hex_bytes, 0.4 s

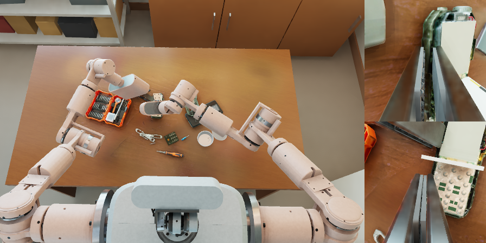R -121 1173 528, -30 87 38, 95 25 19, 0. L -142 1221 593, 58 82 -2, 82 -58 -3, 5. Camera 1246, 1 93 37, 100 -1 0

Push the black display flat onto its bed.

800800800800800800FFF8097DC822800800800F21
